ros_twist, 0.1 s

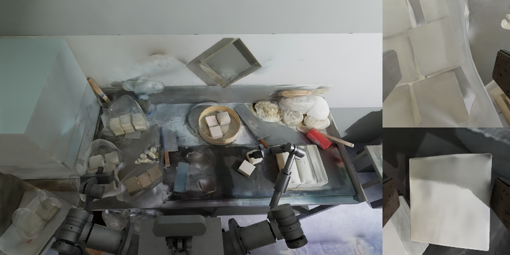R 500 -474 80, 29 32 -90, 34 -92 -22, 77. L 365 454 148, 54 2 -84, 2 -100 -1, 78. Camera -99 -24 1400, 52 -2 -85, -2 -100 1

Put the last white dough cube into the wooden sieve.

right_twist: {linear: {x: -0.005, y: 0.009, z: -0.006}, angular: {x: -0.11, y: -0.02, z: 0.03}}
right_gripper: {position: 0.078}
left_twist: {linear: {x: 0.000, y: 0.000, z: 0.000}, angular: {x: 0.00, y: 0.00, z: 0.00}}
left_gripper: {position: 0.078}
